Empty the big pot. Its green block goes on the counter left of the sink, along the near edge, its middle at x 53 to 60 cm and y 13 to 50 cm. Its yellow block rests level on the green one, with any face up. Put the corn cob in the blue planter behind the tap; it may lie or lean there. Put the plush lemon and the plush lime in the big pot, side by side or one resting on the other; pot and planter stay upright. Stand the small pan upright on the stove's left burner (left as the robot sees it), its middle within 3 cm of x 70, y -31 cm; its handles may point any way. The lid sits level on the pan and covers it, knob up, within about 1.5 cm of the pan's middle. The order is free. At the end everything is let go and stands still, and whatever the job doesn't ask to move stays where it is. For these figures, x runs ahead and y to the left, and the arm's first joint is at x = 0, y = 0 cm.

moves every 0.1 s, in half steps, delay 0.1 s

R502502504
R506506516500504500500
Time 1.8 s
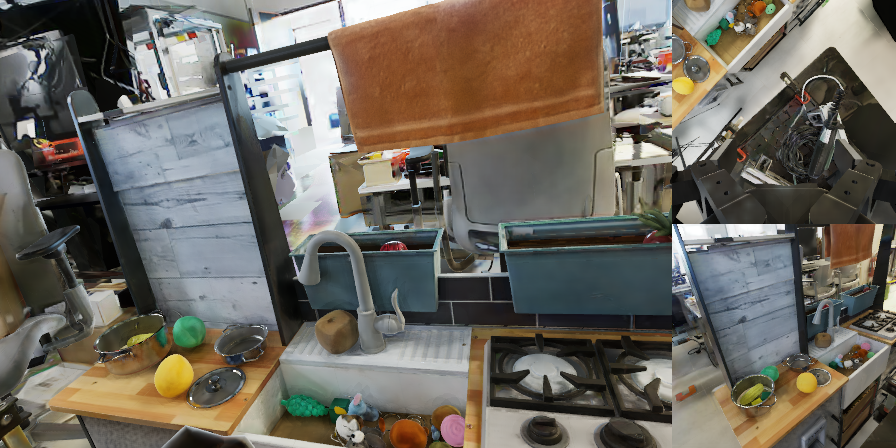C518 R446484307502600501546500411085

R514512533500510500500
R519522554500516500500
R524532572500520500500
R525544587499524502500
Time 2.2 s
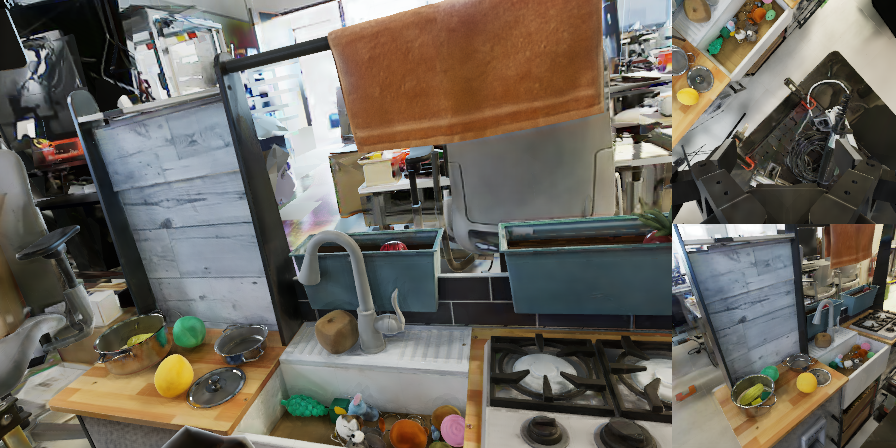C518 R449486314502600501540500408085

R525554602499528502500
R521570616501532503500
R512584624502534501500
R503598630499536502500
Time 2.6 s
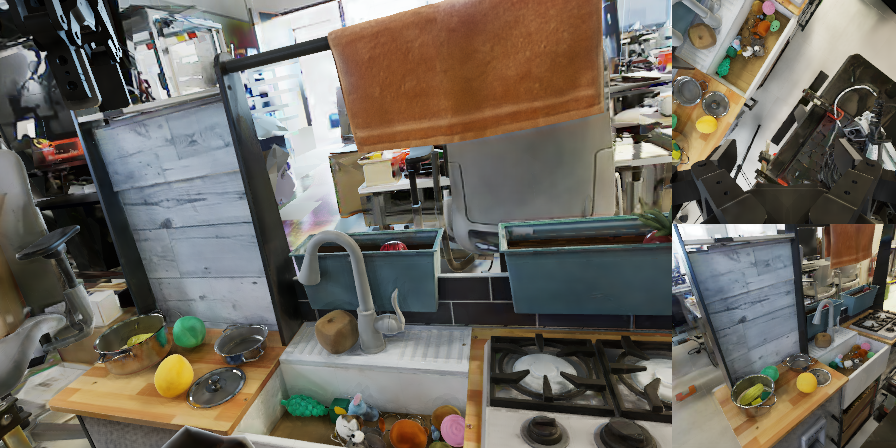C518 R453496333501600501522501403085

R494612634499538502500
R484626634499540502500
R472640631499540502500
R458650622499538502500
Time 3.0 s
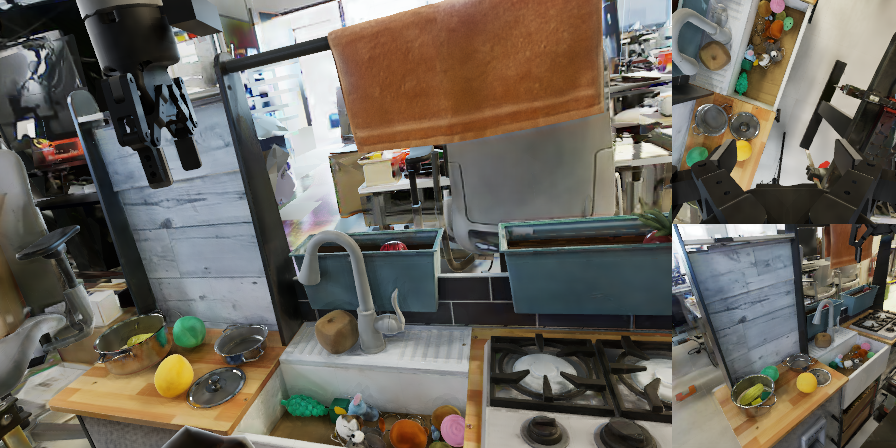C518 R452517357501600501498501400085

R448658612499538502500
R440660599499538502500
R433660588499536502500
R429656573499534502500
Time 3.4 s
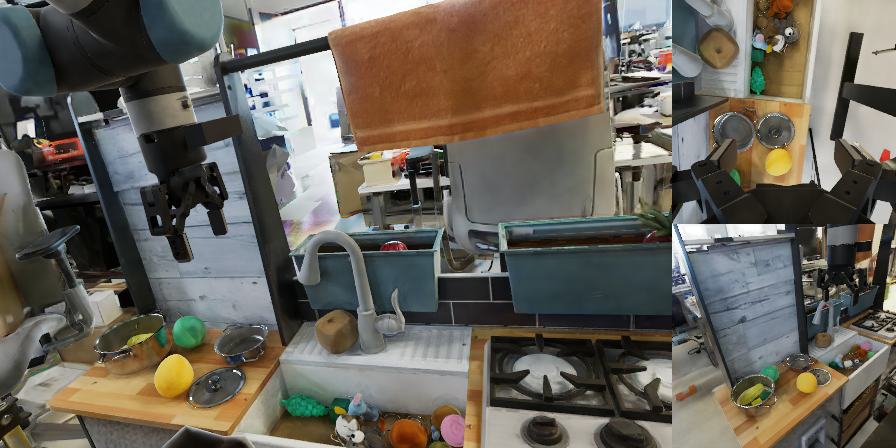C518 R444545378500600501474501404085

R427650557500530500500
R432638543497528501500
R438620531497522501500
R448598520499518502500
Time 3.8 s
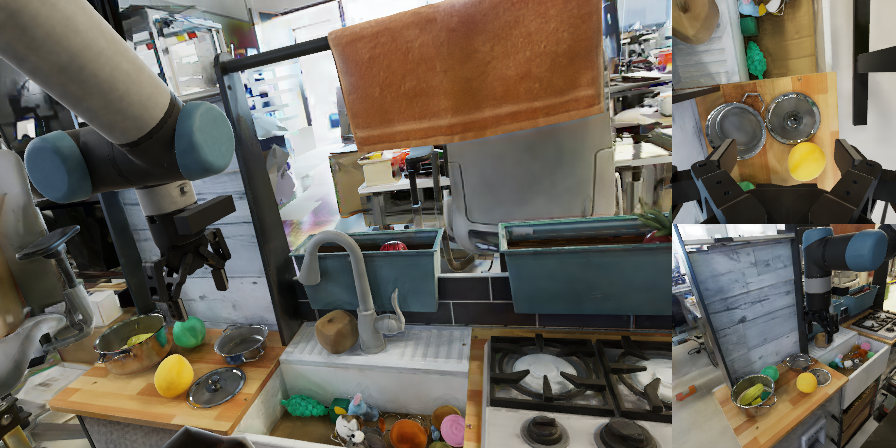C518 R431571389500600500456500410085

R459574511500514500500
R473548504500510500500
R488524499
R495508497
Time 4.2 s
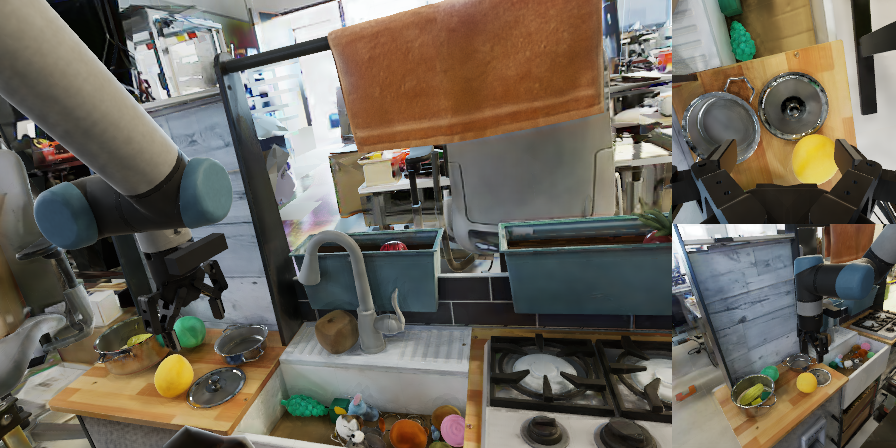C518 R425583391500600501448501415085

R496504495
R498504496
R498504496
R498504496
R498504496
R498504496
R498504496
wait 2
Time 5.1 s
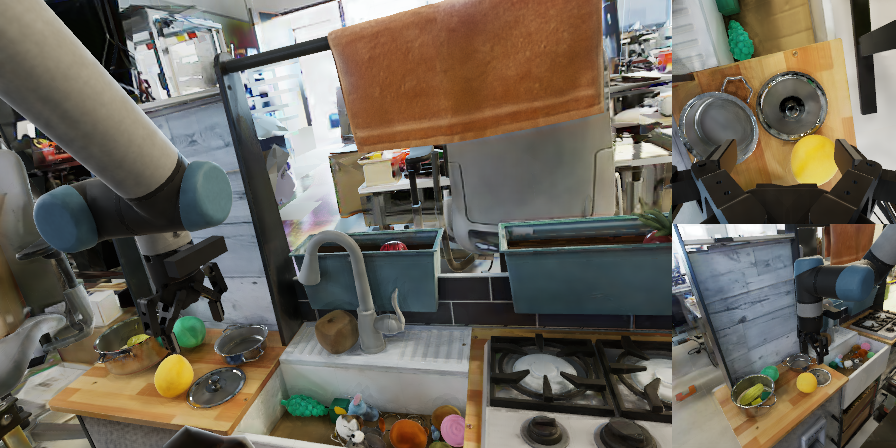C518 R425583391500600500448500415085

hold
hold
R502508508500500500460
R506514516500500500460
R509520523500500500460
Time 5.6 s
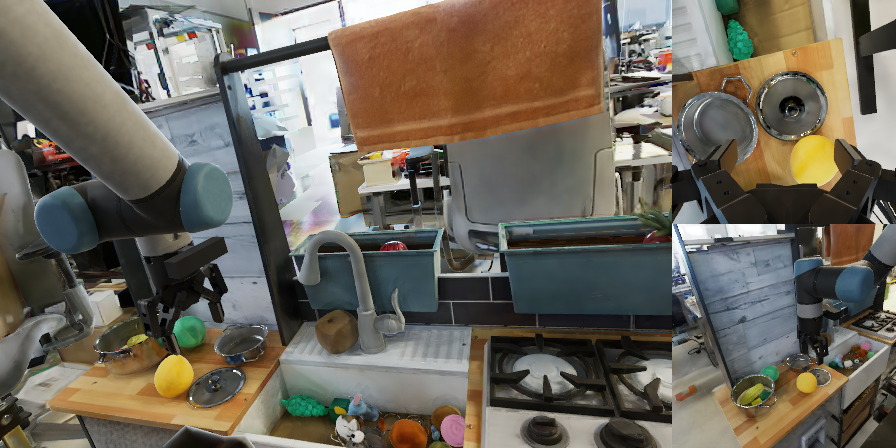C518 R425584391500600500448500415076

R510520524500500500463
R510520524500500500479
R511518522500500500488
R510510514
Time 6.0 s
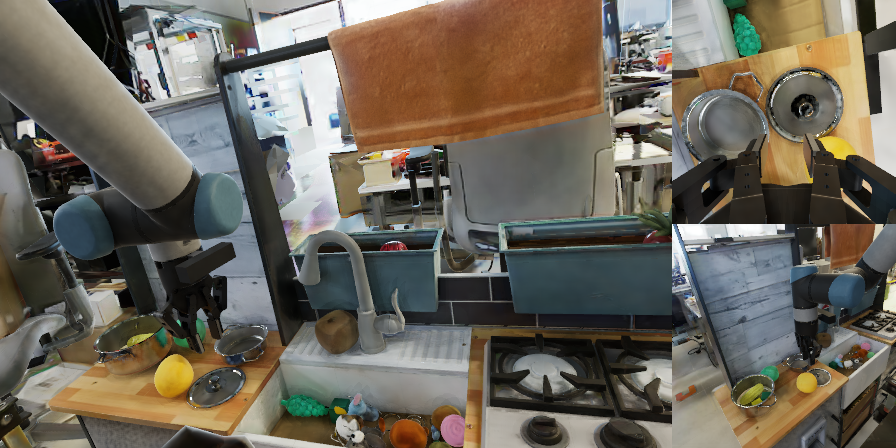C518 R426588395500600500448500415032

R510510514
R510510514
R510512517
R508512513
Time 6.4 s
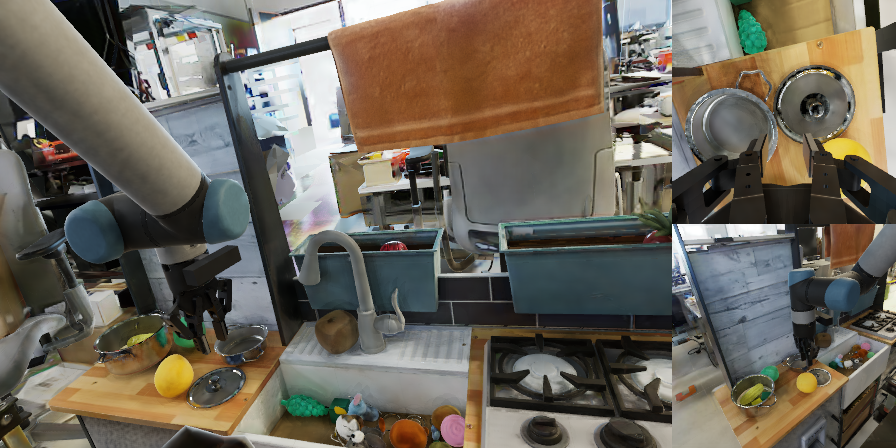C518 R427591398500600500448500415032

R508512510
R509512508
R509510508
R507510507
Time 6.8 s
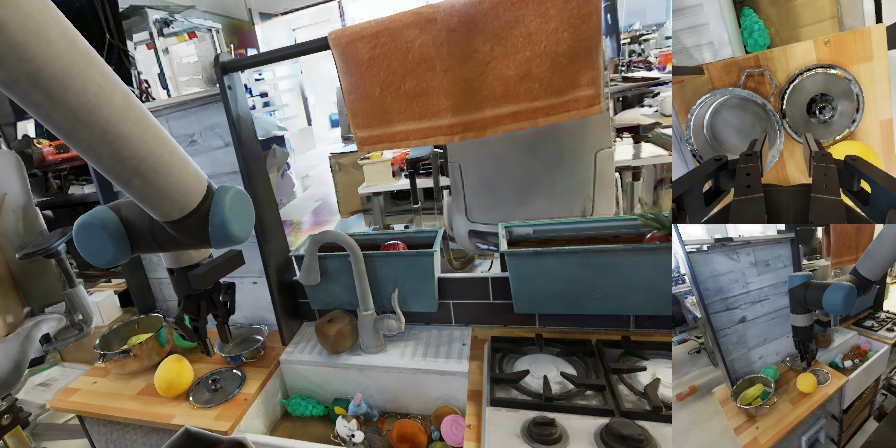C518 R427593399500600500448500415032

R505510506
R507508504
R507508504
R507506504
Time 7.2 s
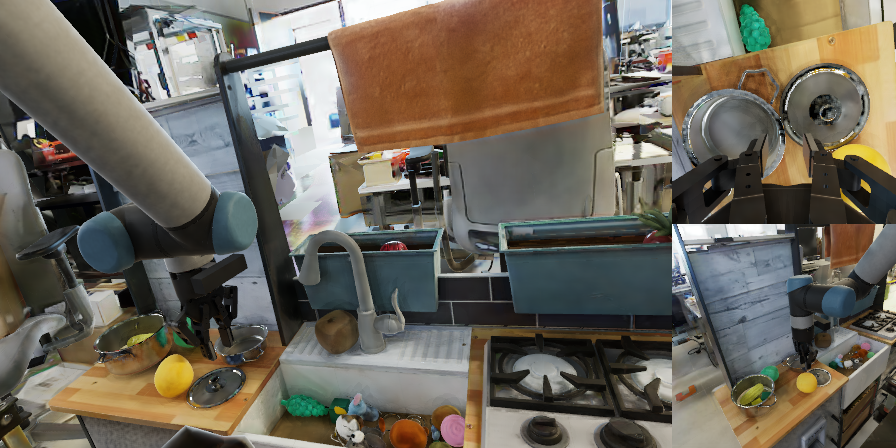C518 R428595399500600499448500415032

R505506506
R505504506
R504504505
R505502503
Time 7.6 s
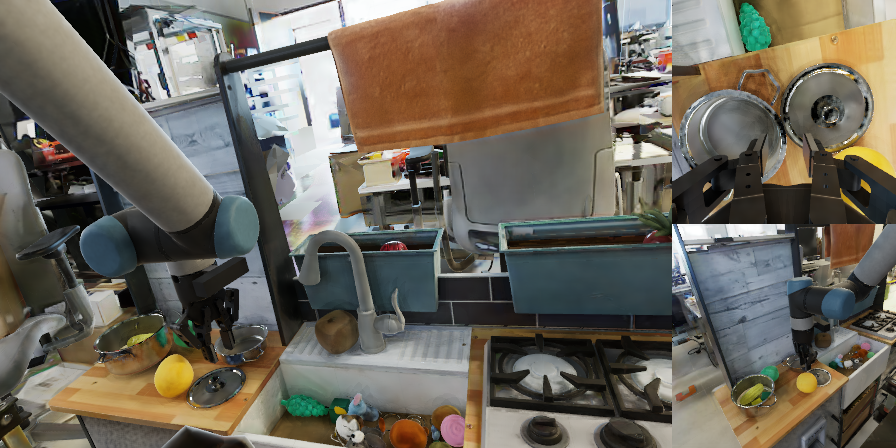C518 R428597399500600499448500415032

R505502503
R505504503
R505504503
R505504503
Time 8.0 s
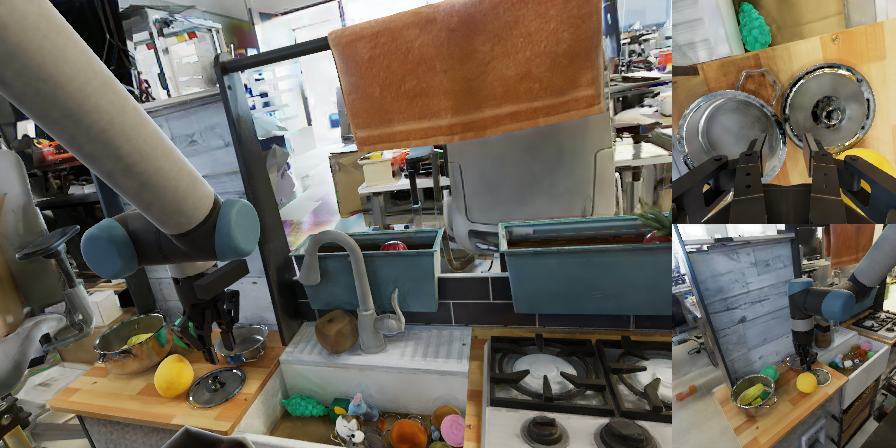C518 R428598399500600500448500415032

R505502503
R504504505
R504504505
R505504503
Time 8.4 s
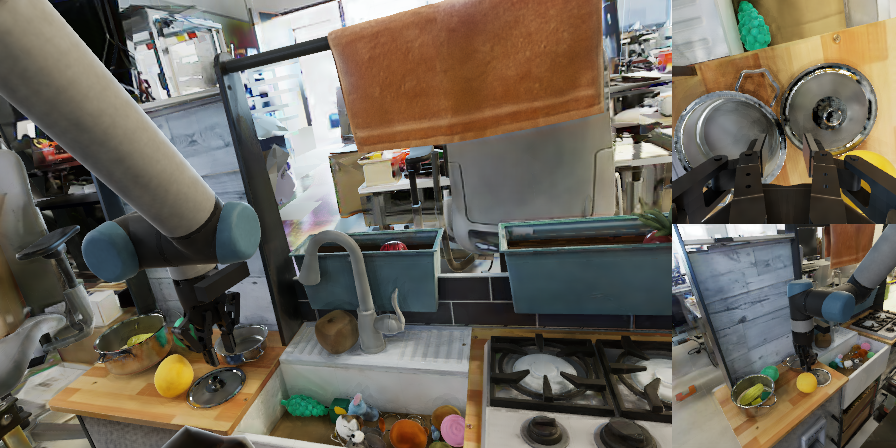C518 R428599399500600500448500415032

R505502503
R505502503
R505500503
R505500503
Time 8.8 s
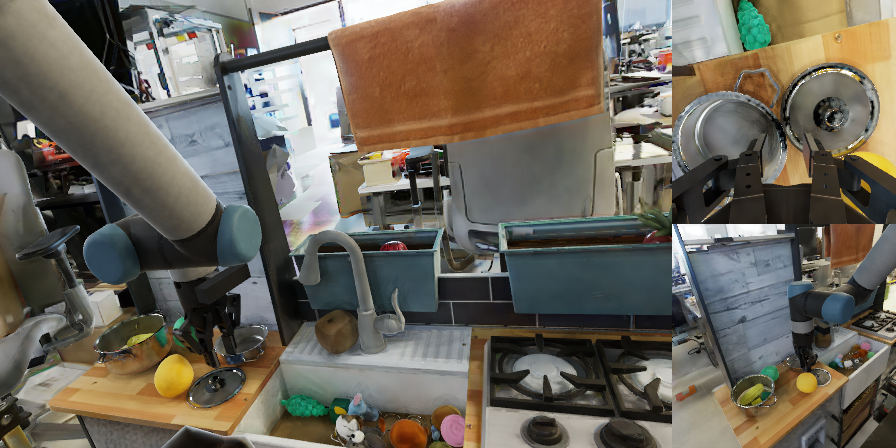C518 R428599399500600500448500415032

R505498503
R505498503
R503498502
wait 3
R501498503500500500468
R499498502500500500468
R500498500500500500469
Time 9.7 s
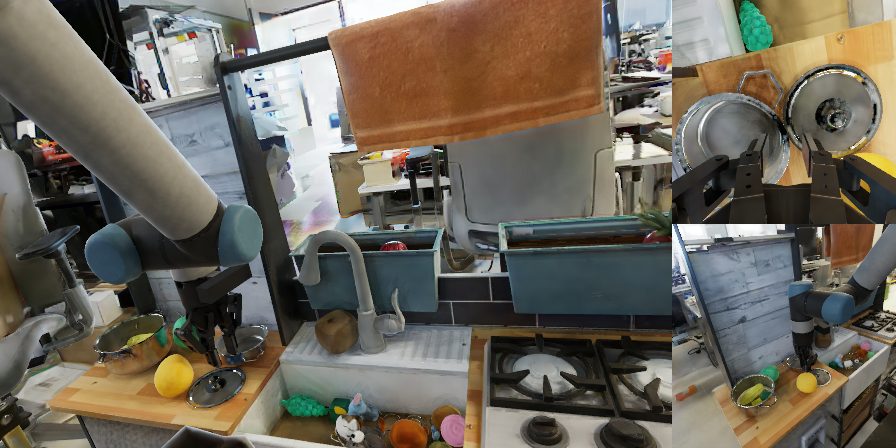C518 R428599400500600500448500415023

R498500499500500500485
R498500499500500500491
R498498499500500500491
R498494499500500500491
R498490499
R500480500
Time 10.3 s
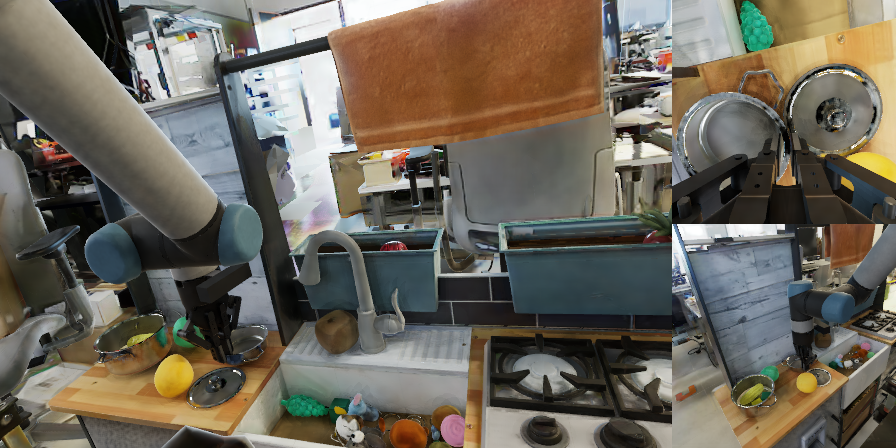C518 R428599400500600500448500415009

R500470500
R498464499
R498464496
R496466492
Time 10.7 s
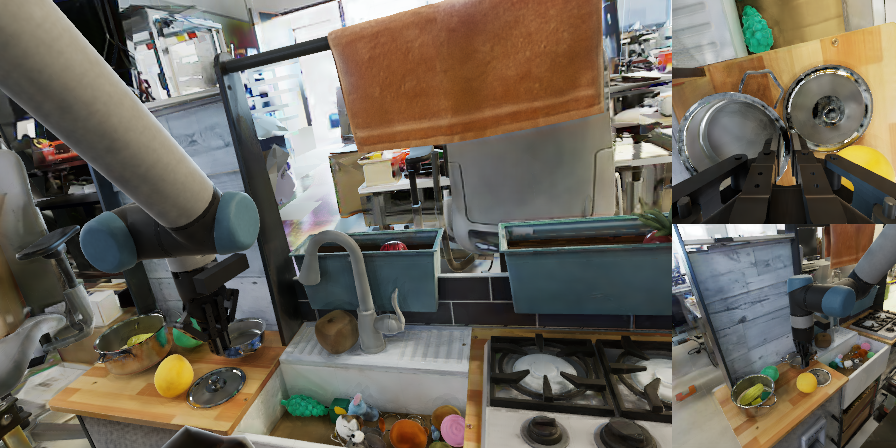C518 R428594400500600500448500415009

R495466489
R495466487
R495466487
R492468487
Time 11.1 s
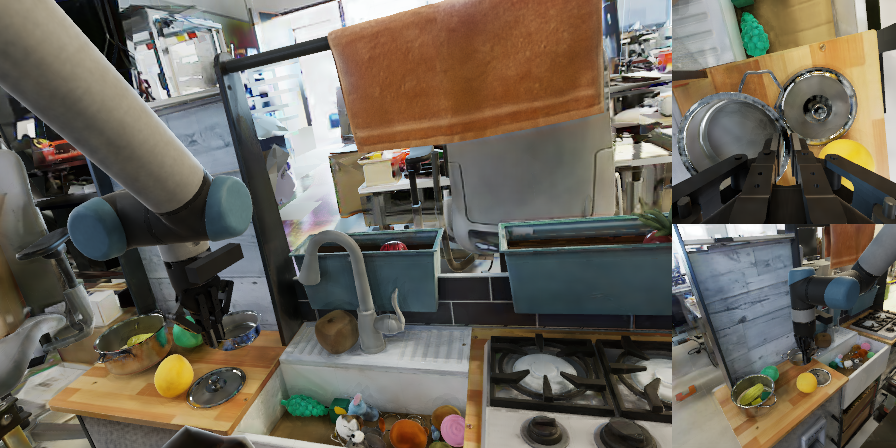C518 R428589397500600500448500415009

R492468487
R492468487
R493466486
R493466486
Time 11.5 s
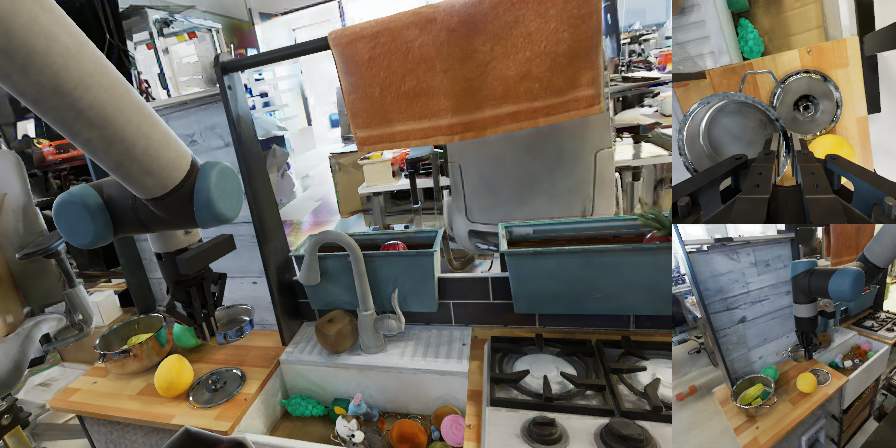C518 R427584395500600500448500415009

R492466487
R493478493
R495488497
R497496501
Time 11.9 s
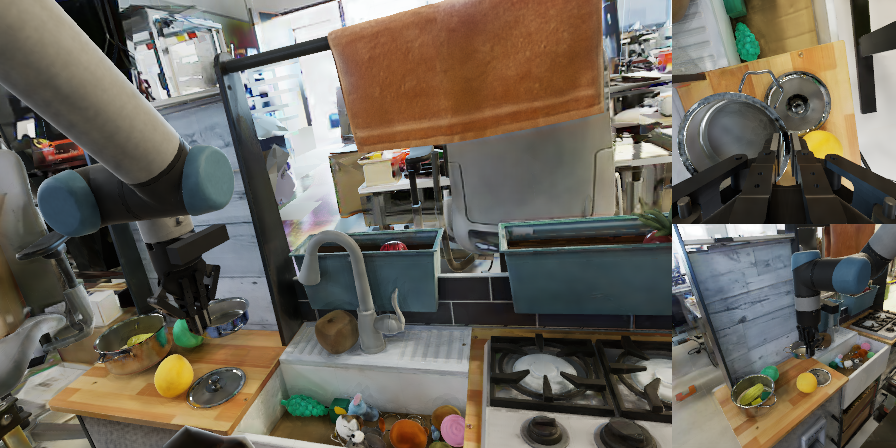C518 R426580393500600500448500415009

R497496501
R497496501
R497496501
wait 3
R523500484
R578500435
R641498371500498500491
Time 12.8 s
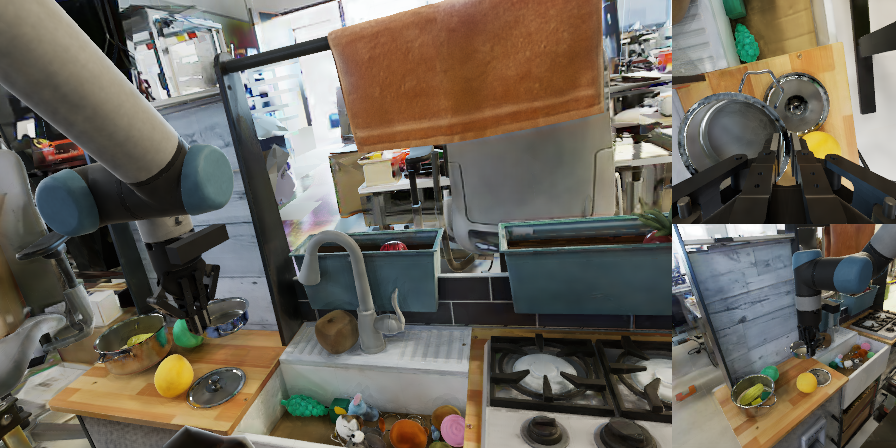C518 R428579391500600500448500415009

R672494315
R659492291
R617494306
R569496366500498500491
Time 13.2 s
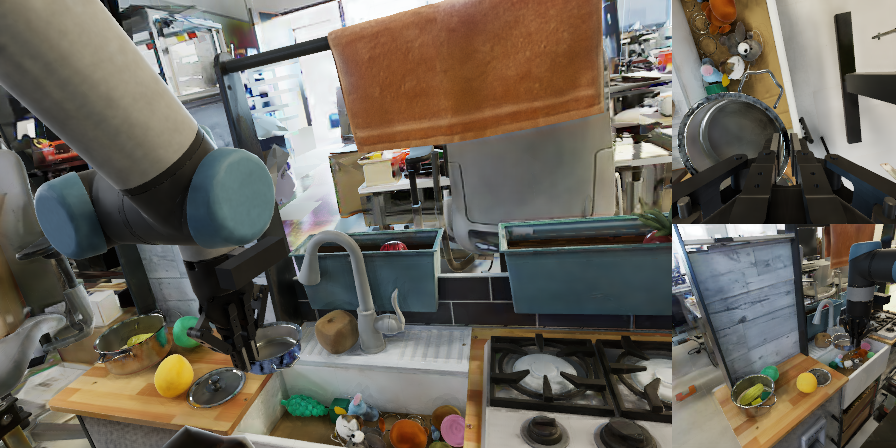C518 R455579358500600500449500414009

R530498438
R510498485
R504500501
R504500501
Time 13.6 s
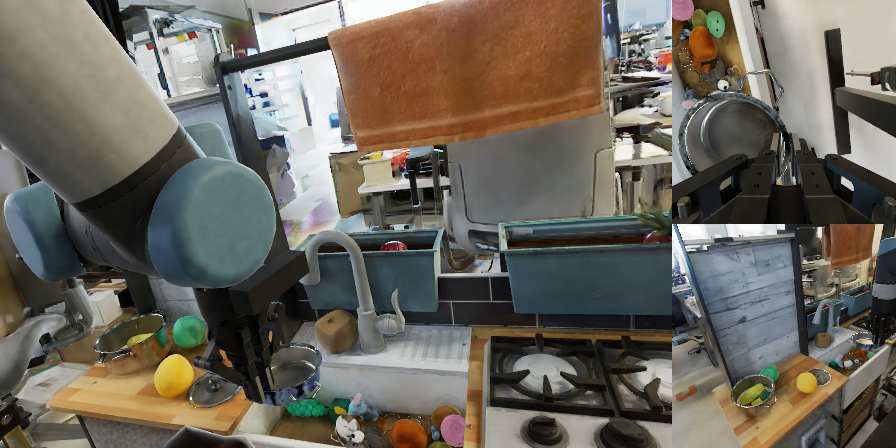C518 R461578346500600500450500414009

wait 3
R517502507
R559504523
R619508542
R675512551
R715516547500498500491
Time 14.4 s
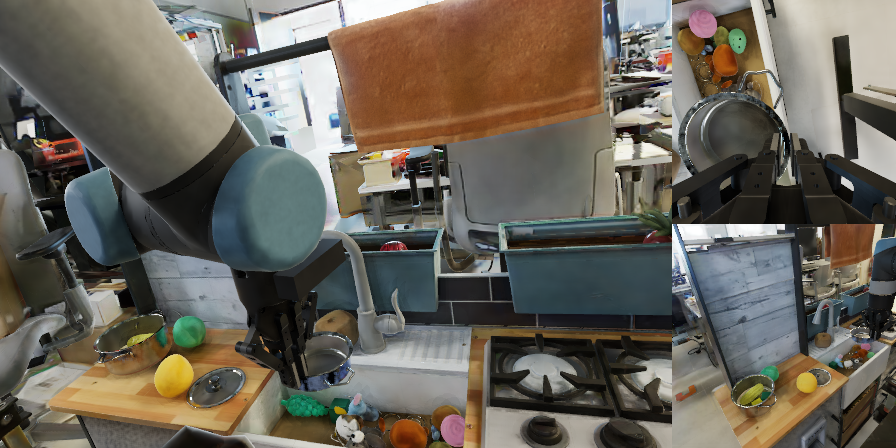C518 R475579351500600500450500414009

R732518532
R733518513
R711518496
R669516487499498502491
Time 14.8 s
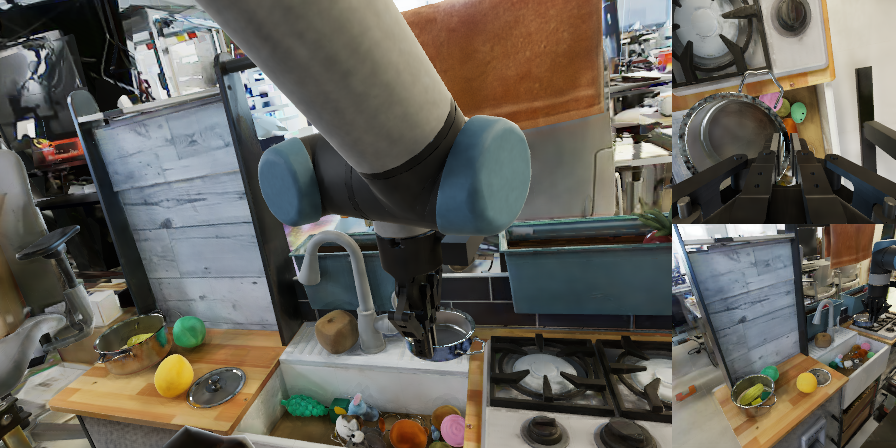C518 R517581357501600501450501413009

R607514485
R544508492
R508506496
R497506498
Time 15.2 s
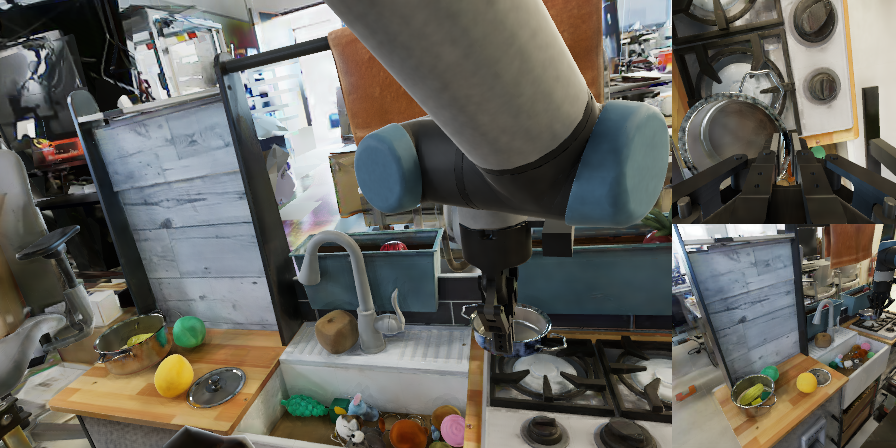C518 R536582355501600500451501413009

R496506499
R496506499
R497504498
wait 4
R508506498
R517510497
R517508497
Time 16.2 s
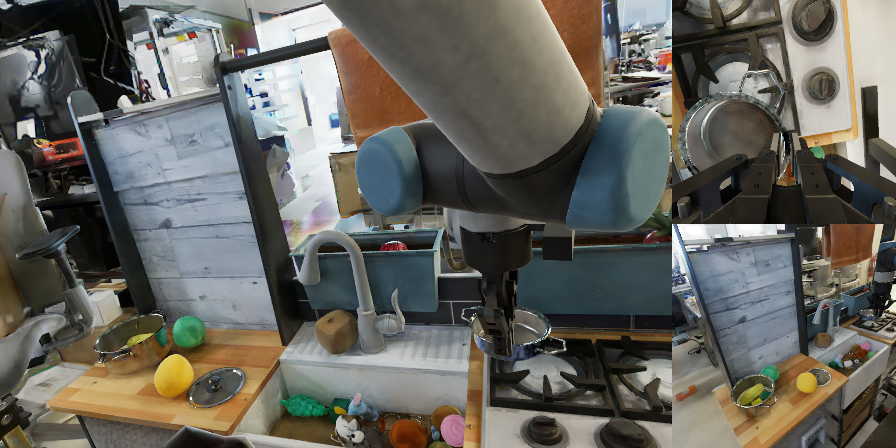C518 R536583355500600500451500413009

R517508497
R517508497
R519508496
R517506497
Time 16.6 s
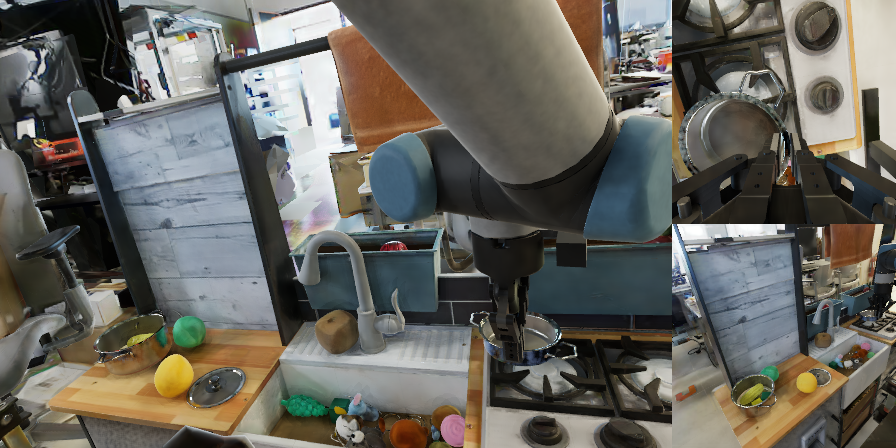C518 R539585354500600500451500413009

R517506497
R517506497
R517504497
R514504497
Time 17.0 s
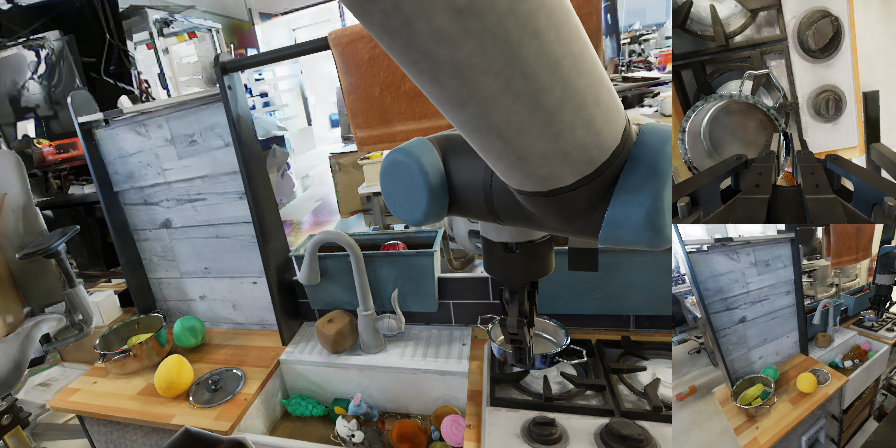C518 R541586353500600500451500413009

R511506498
R511506498
R510504500
R510502500
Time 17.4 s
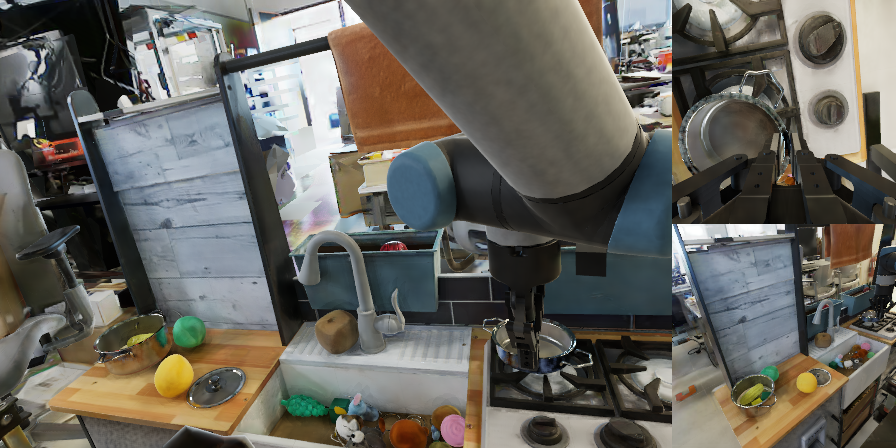C518 R543587353500600500451500413009

R510502500
R510502500
R507504500
R507504500
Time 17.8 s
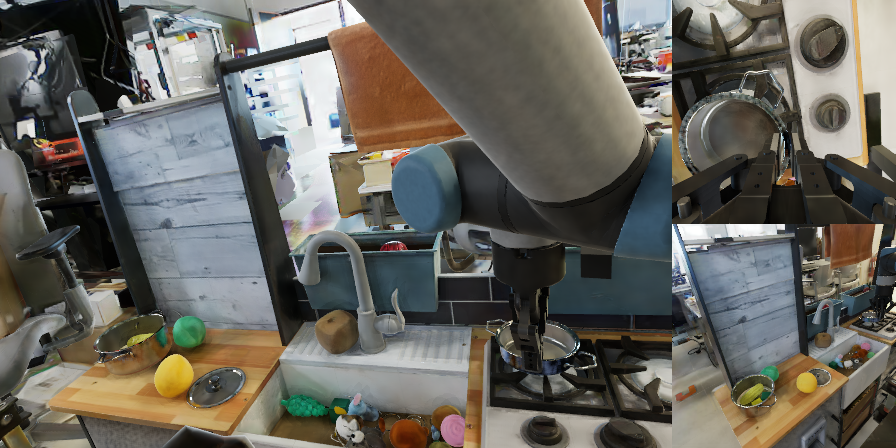C518 R544588353500600500451500413009

R507504500
R507502500
R504504501
R504504501
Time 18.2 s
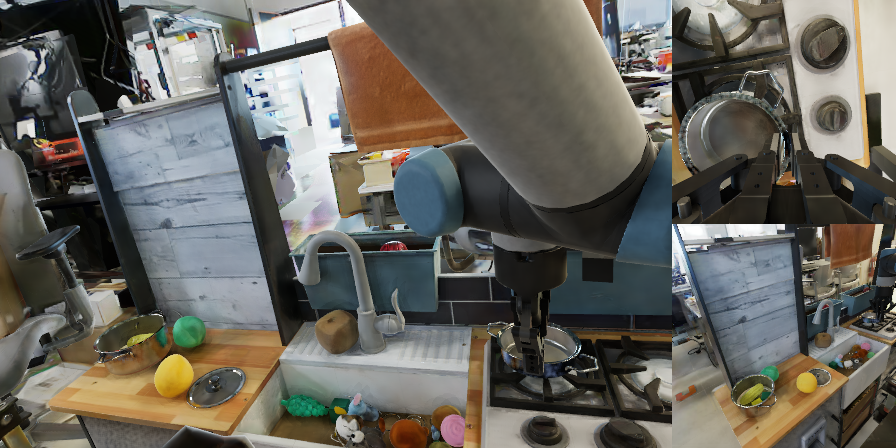C518 R544589353500600500451500413009

R506504502
R507502500
R507504500
R506504499
